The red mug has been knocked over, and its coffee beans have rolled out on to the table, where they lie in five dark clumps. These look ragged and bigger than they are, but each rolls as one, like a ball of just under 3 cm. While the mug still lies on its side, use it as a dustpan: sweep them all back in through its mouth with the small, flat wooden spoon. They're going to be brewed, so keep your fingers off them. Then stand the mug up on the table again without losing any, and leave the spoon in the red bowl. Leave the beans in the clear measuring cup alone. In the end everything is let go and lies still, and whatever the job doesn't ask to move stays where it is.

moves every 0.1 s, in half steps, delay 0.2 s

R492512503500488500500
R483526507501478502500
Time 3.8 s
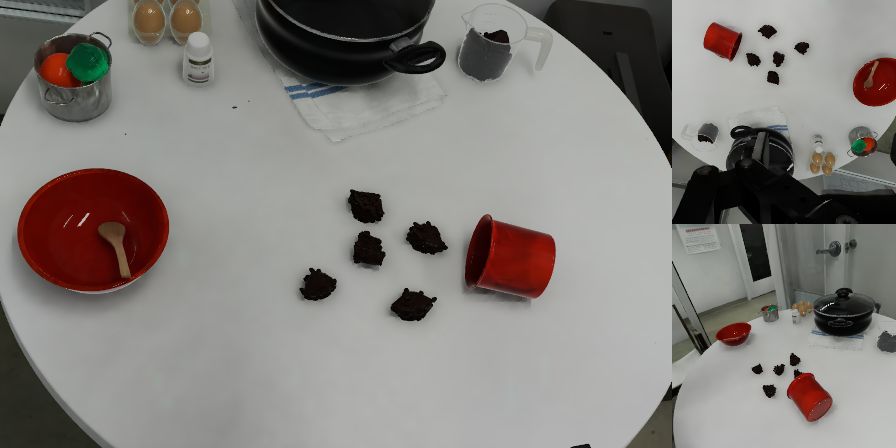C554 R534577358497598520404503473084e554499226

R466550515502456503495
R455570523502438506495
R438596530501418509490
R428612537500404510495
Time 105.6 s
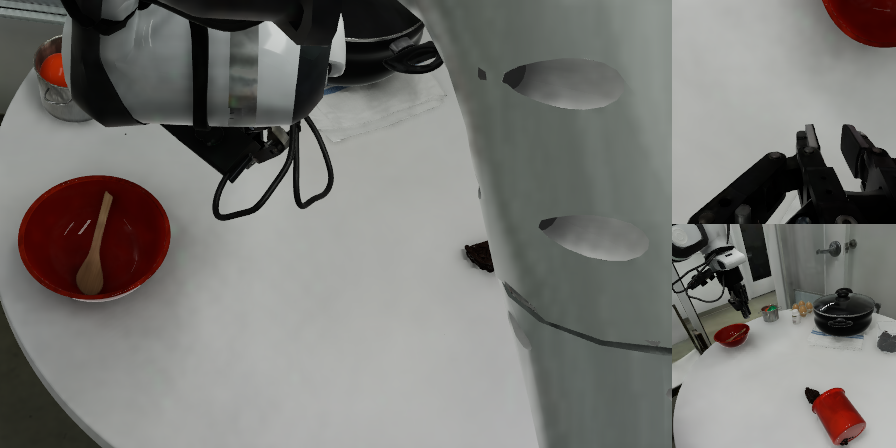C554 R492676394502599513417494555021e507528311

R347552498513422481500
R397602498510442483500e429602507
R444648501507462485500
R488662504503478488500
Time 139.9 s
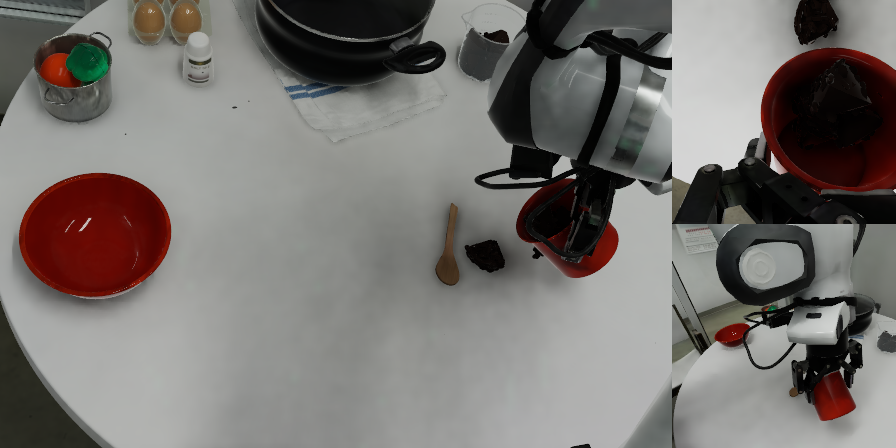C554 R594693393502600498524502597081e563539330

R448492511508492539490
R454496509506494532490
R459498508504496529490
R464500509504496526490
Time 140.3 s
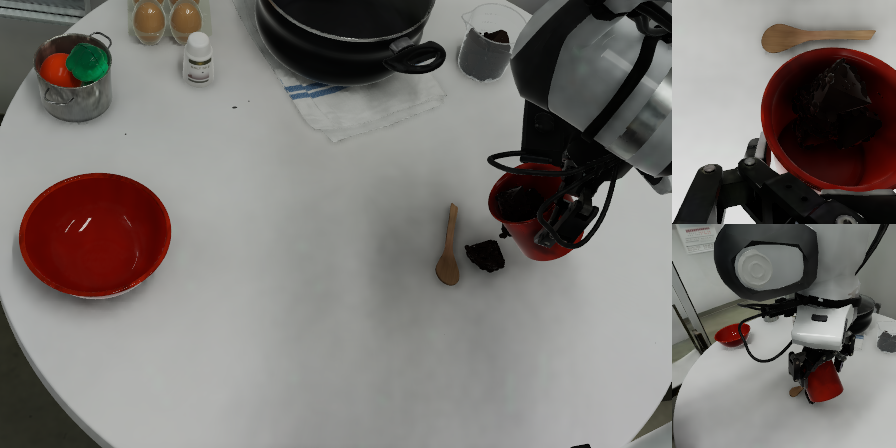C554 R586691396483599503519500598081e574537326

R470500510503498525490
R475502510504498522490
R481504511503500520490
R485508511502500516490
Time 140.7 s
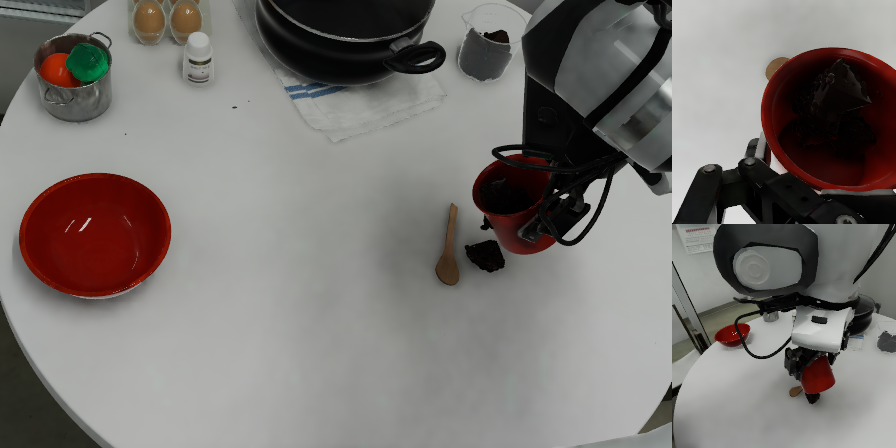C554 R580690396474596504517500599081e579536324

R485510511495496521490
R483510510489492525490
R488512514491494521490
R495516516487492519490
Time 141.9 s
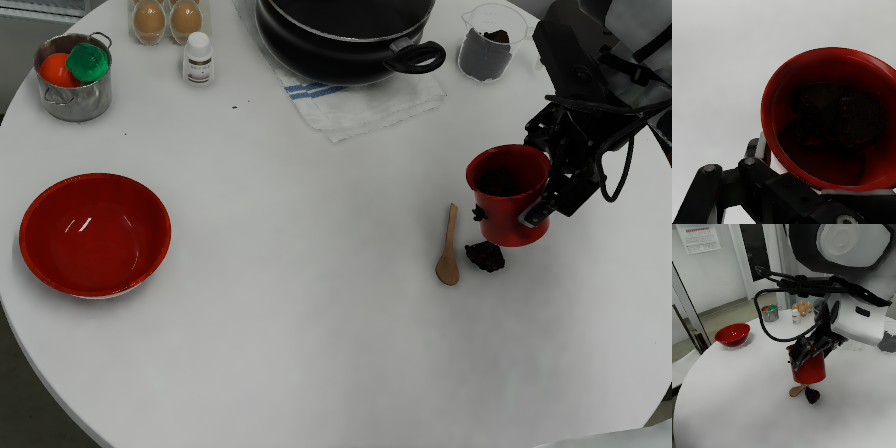C554 R576686395454585476497526596081e582546327

R505534516486498505490
R502532513492500503490
R501528509494502502490
R502524506494502502490
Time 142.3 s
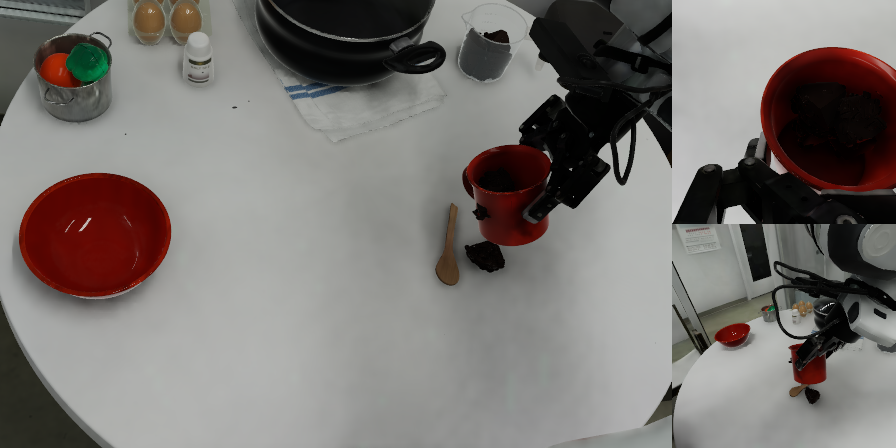C554 R577687396452582468492532594081e582553330

R501522504494502502490
R501518509
R501512512
R502504513
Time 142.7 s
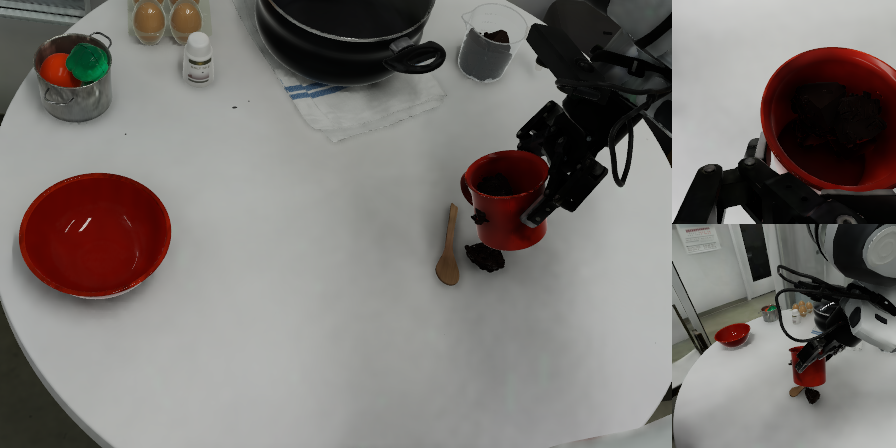C554 R576690395452581466492535593081e582556330

R501496509
R499494506
R498492501
R497494500
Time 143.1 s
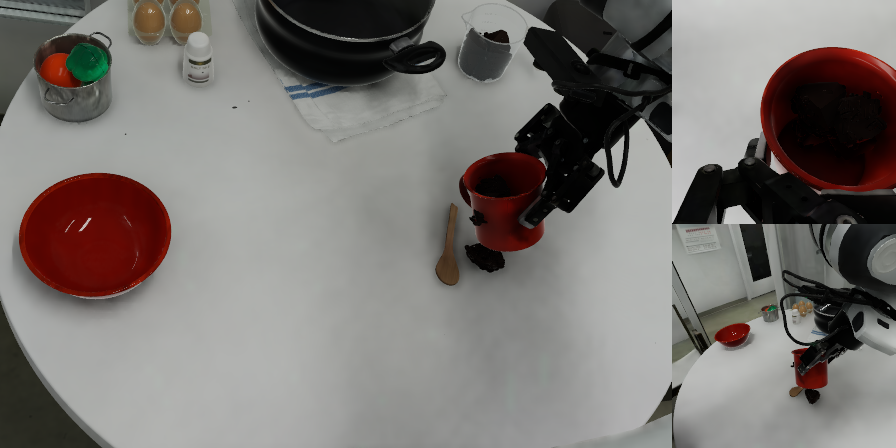C554 R577691397452581466493535593081e582559331

R496496498
R498496497
R498496497
R499496496
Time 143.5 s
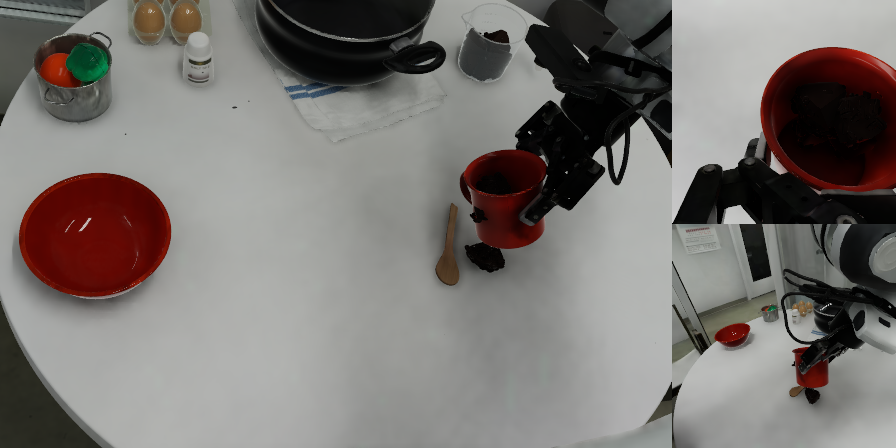C554 R577691397452581466493535593081e582559331

R499498496
R502498496509504496490
R505498496517508493490
R510498497528512487490
R512492493533514484490
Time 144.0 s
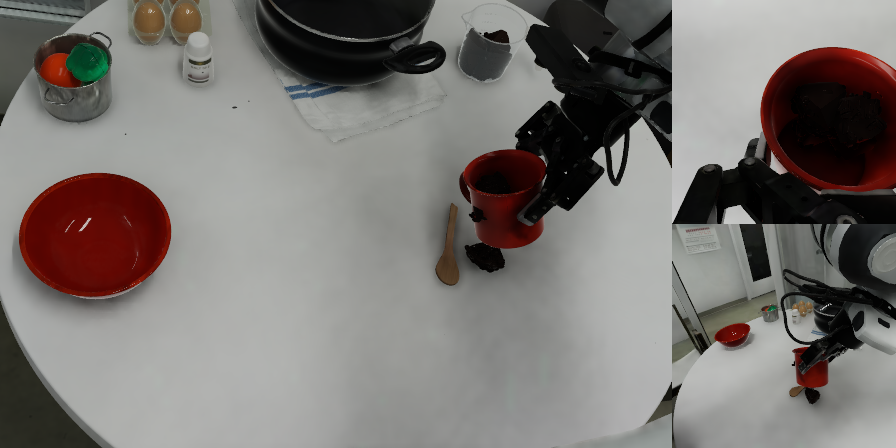C554 R577691398452582469495533594081e582557331

R513488488535514484490
R513484483537514483490
R510482483538514485490
R507482482537514483490
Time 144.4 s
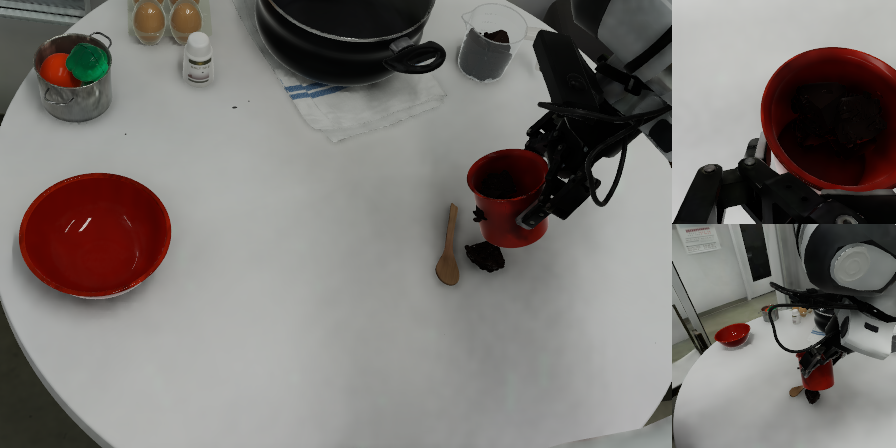C554 R580693400457589486507518598081e582549328

R511484482532508479490
R519486481527504473490
R528490484516498464490
R535494487508494457490
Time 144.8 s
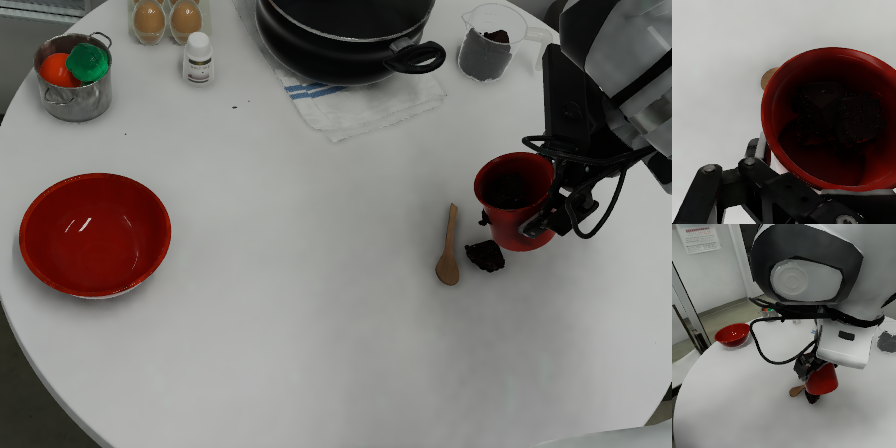C554 R583693398466594503516502599081e582542326

R541498488502492452490
R541500492497492448490
R542502494496492446490
R545504497496490446490
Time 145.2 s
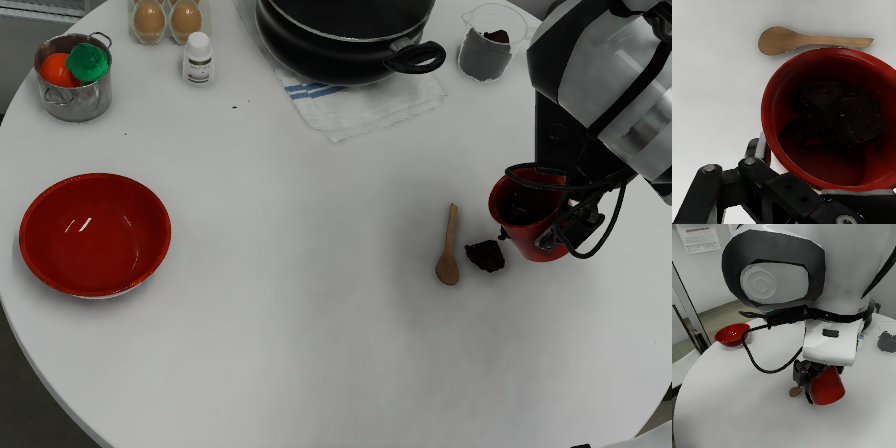C554 R589695396486599504514498599081e573539328

R548506497497490448490
R549514496497490448490
R552522497497490448490
R552528497497488448490
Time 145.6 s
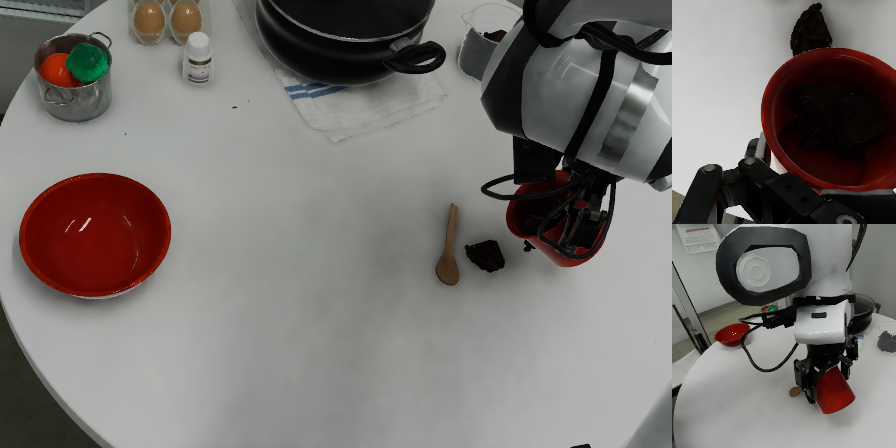C554 R596694395511599499512500599081e556541332

R552532499497488448490
R551534502497488448490
R538538507497488452490
R527544513498488457490
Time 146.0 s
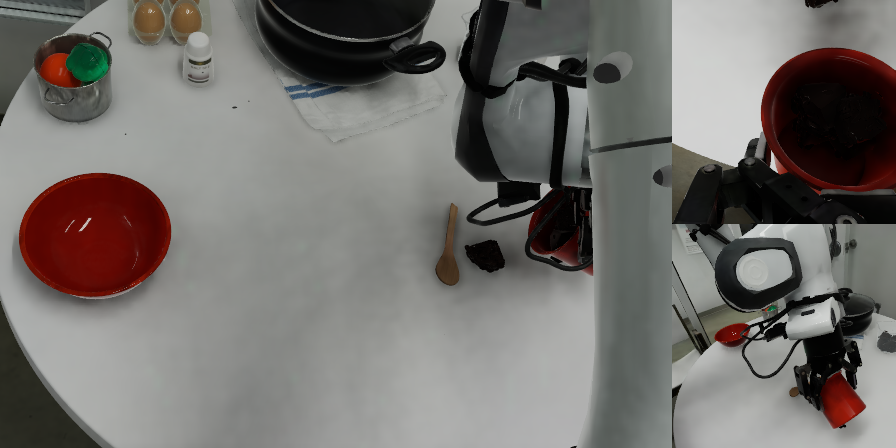C554 R603695392535594495510501599081e539548335

R517548517499488461490
R515548514500490466490
R514542512498490474490
R514538509497492480490
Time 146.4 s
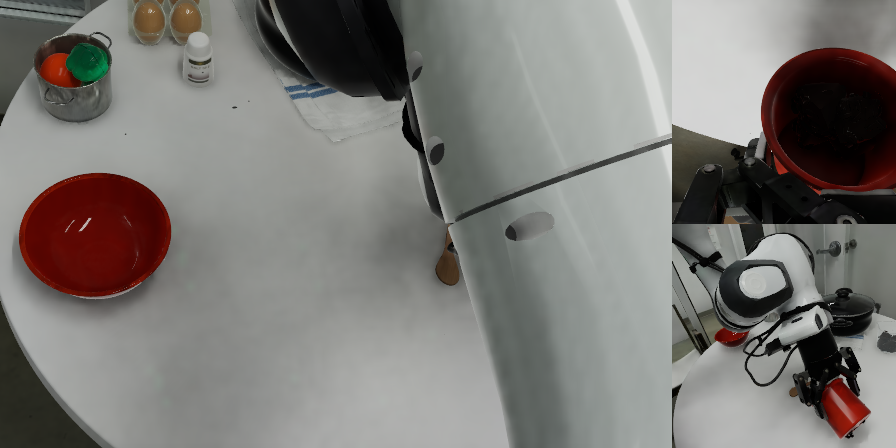C554 R605699393552585496509500600081e525559335

R515536507495494484490
R514532505495494486490
R510532503496494491490
R507534502497494492490
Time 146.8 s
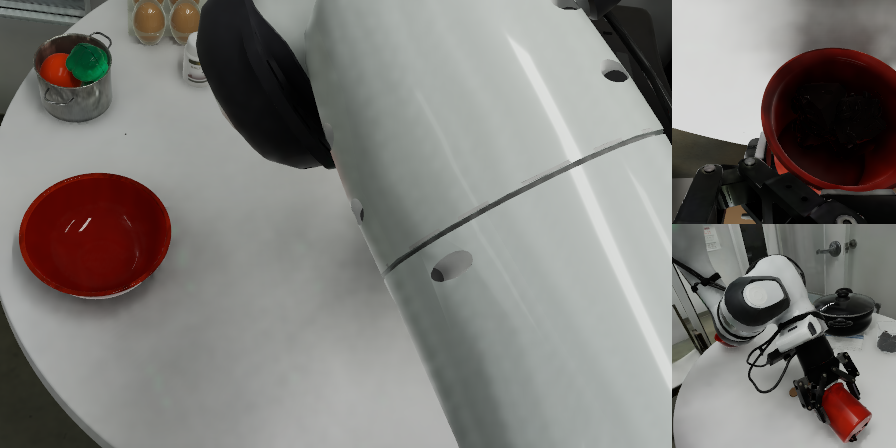C554 R606702394559581496508499600081e519568334

R507530500496496495490
R507524500498496497490
R506520498496496498490
R504518499496496498490
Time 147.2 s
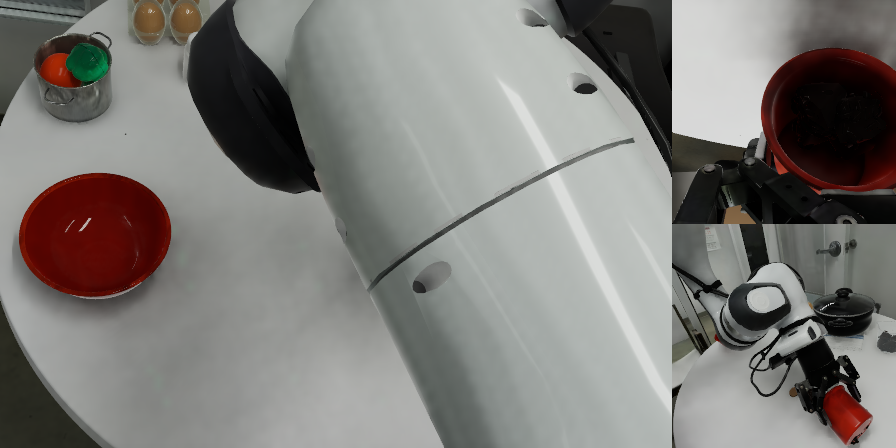C554 R606704394561579496507499600081e518571334

R503518498496496498490
R503518498496494498490
R503516498496496498490
R503514498
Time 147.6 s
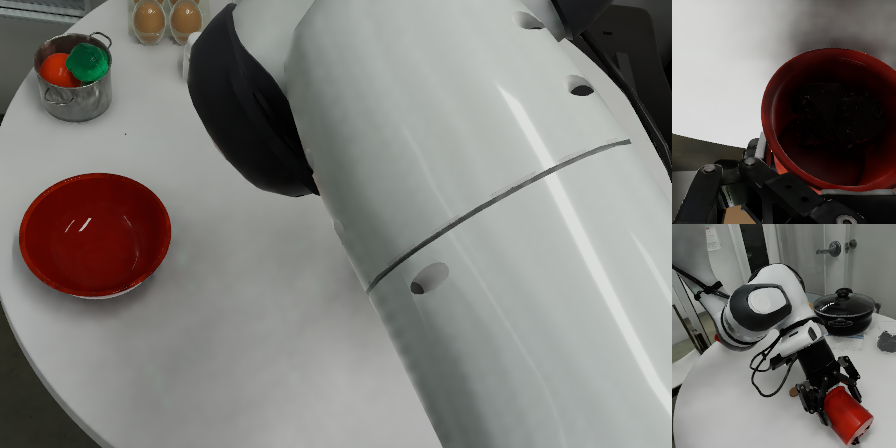C554 R607704394561579496507499600081e518572334

R502508499
R500504500
hold
hold
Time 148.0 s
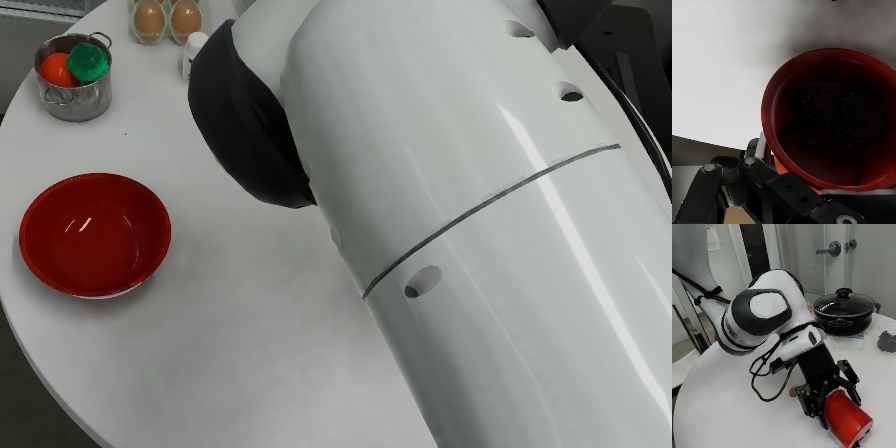C554 R607706394562578496505501600081e518574334

hold
hold
hold
R496500498
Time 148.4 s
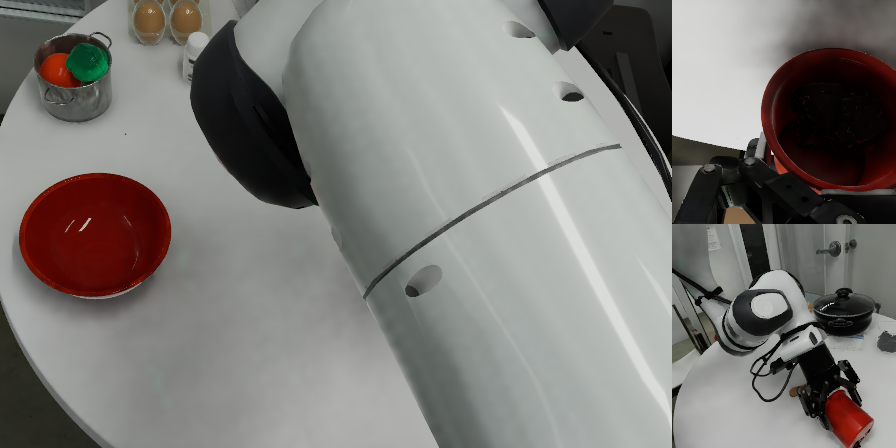C554 R607706394562578496505500600081e518574334

R494500499
R496498501
R497498500
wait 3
R497500500
hold
R499502498500500500514
hold
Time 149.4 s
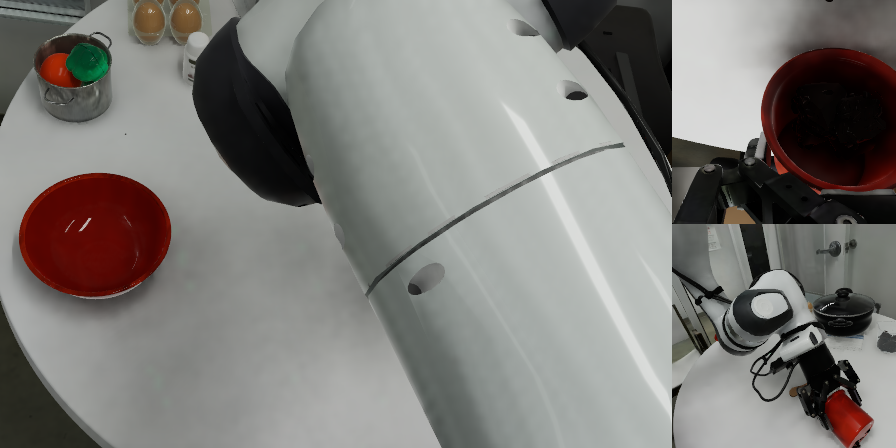C554 R607706394562579496506500600081e518573334

hold
hold
hold
hold
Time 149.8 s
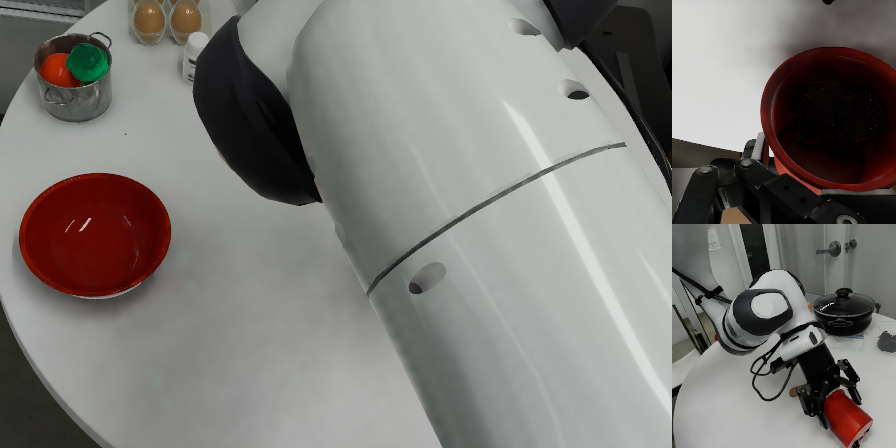C554 R607706394561579496506500600084e518573334

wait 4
R502486496
R501472494
R499448496
R499424498
R496406498
R494396495
R476406500494482512489
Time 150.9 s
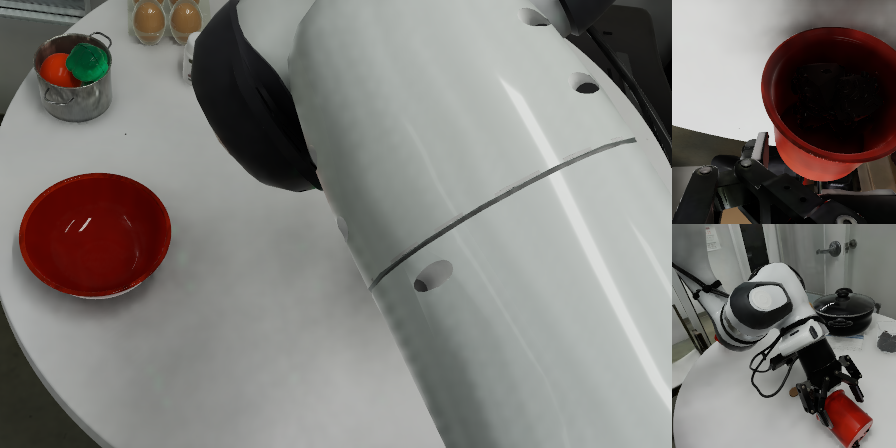C554 R608700394562578497507499600084e518568333

R459420505489468523489
R434446518486444542471
R415468530485428558479
R408480540484418566460
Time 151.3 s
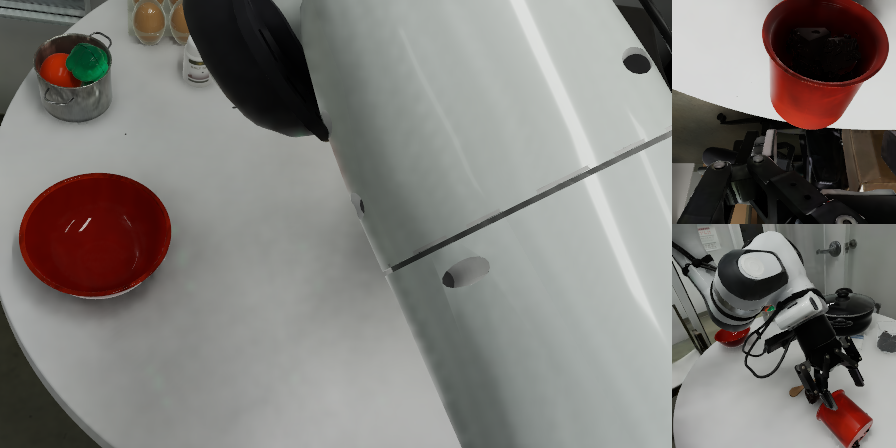C554 R604689396557582500495504600073e523555332

R409476549486412569470
R413470554484404556476
R418472555485396543485
R418486547481392529495
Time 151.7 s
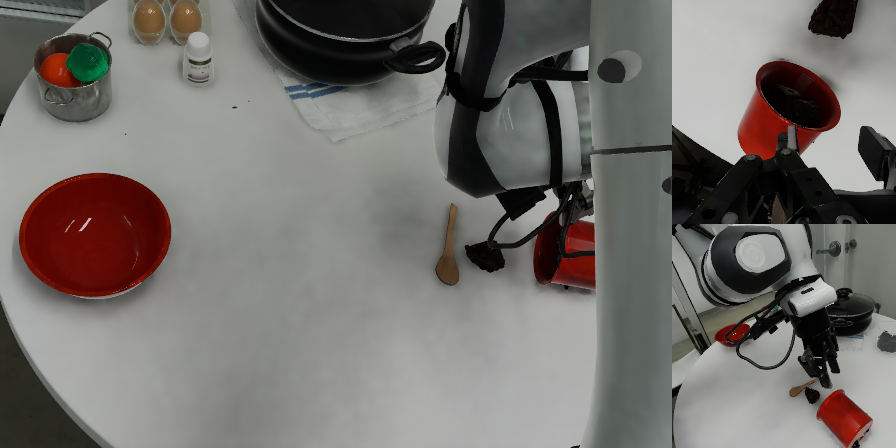C554 R590688402524597507453505588036e546540331

R411506540478390521500
R408526537477390516500
R413538536478392514500
R440594529483420510500
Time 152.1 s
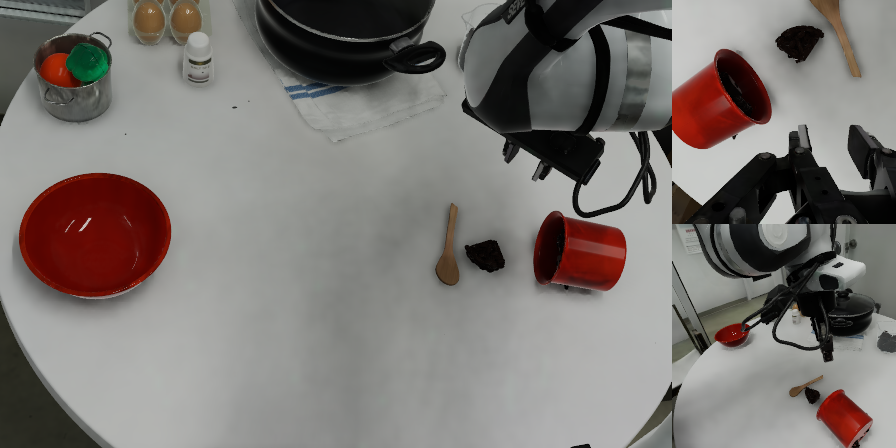C554 R578683408506600506413502550031e564535328

R463646520489448508500
R480664510492472506500
R486662505495484504500
R490618510498492504500
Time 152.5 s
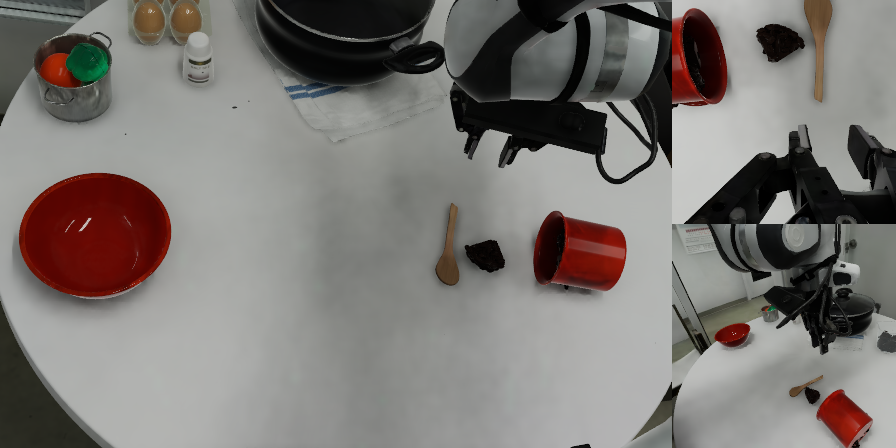C554 R571692411502600500402501520031e569543331

R492576513501494502500
R493546515e486542515
R493530510
R492528506
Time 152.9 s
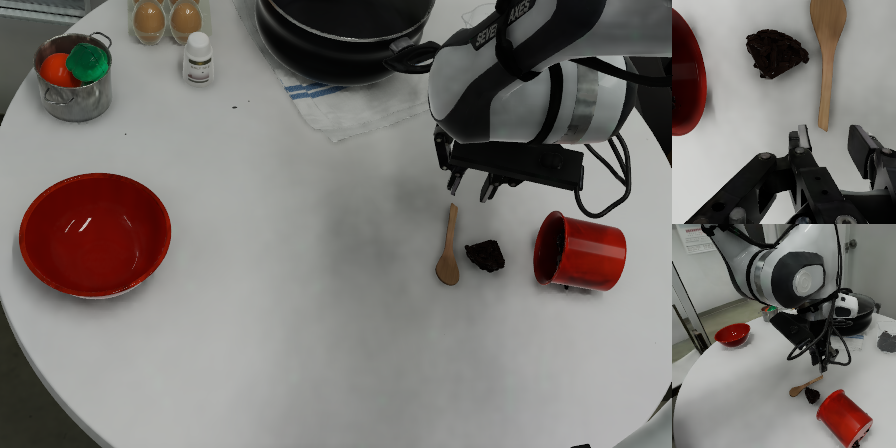C554 R571704411500600499402501518031e570553334

R491530501
R490530500
R493524500
R497514502
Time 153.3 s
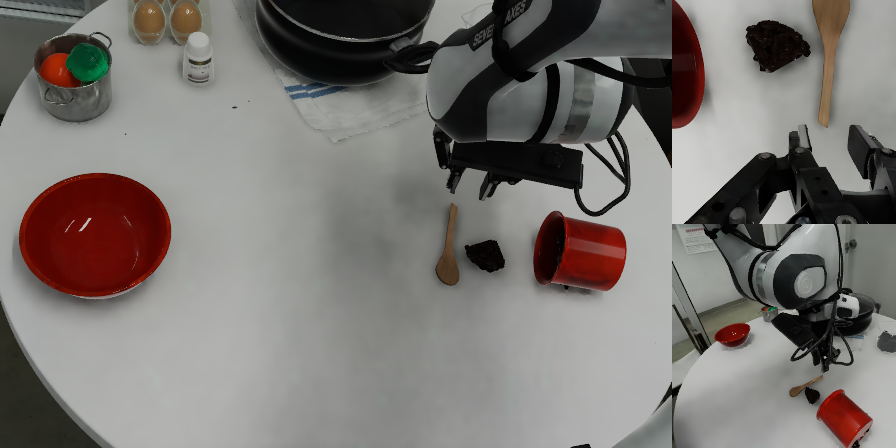C554 R570705412500600499401501516031e569555335

R500504503
R502496503
R503494500
R502494499
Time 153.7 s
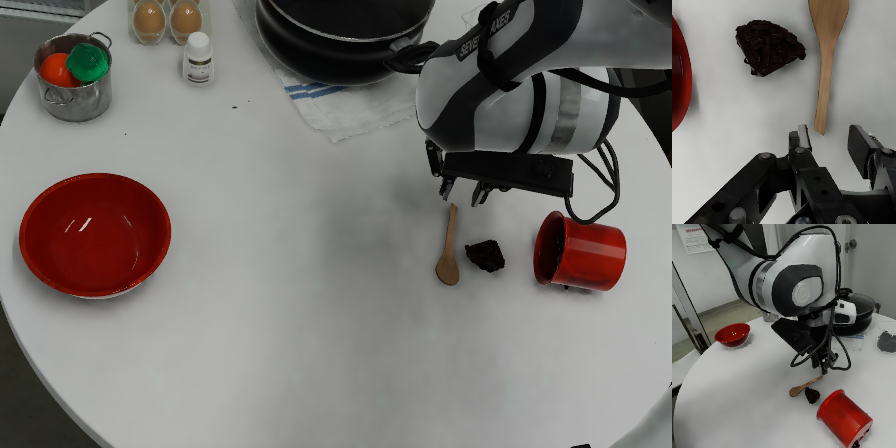C554 R570708412500600500401500516031e568557336

R499496496
R499496496
R499496496
R499496496
R499496496
R499496496
R499496496
R499496496
R499496496
R499496496
R499496496
R499496496
R498496497
hold
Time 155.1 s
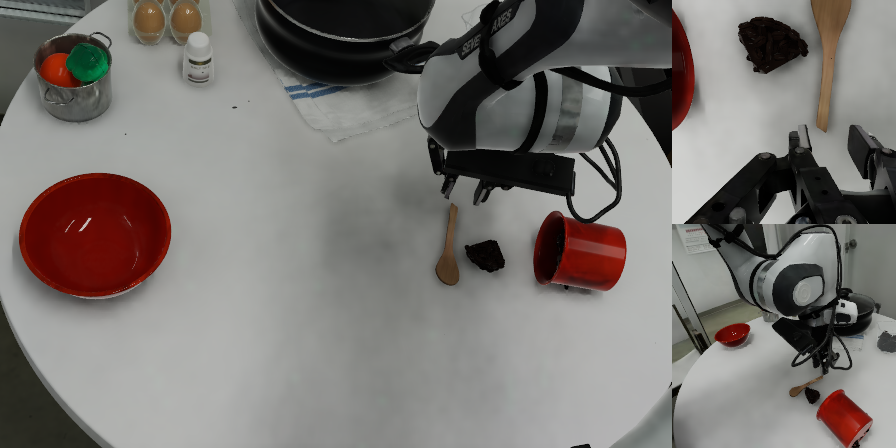C554 R570707412501600500401501516031e568557336

hold
hold
hold
hold
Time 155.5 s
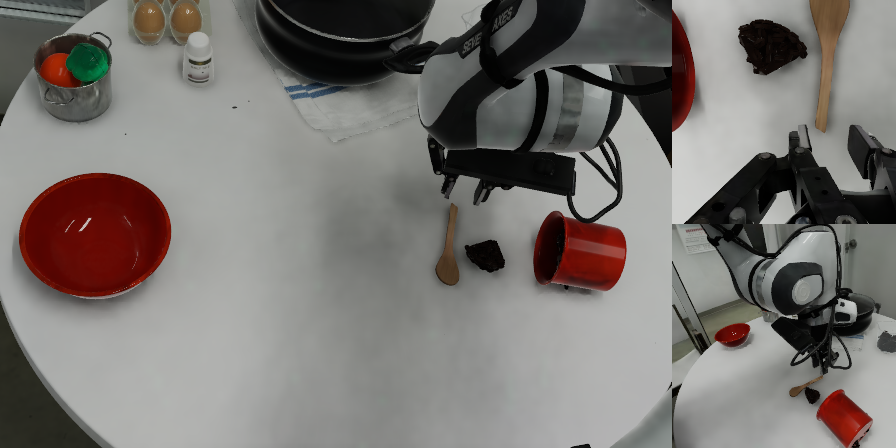C554 R570707412500600500401500516031e568556335

hold
R500508500
R500514500
R500514500
R500520500500502500500
R501526502
R501526502
R501530504
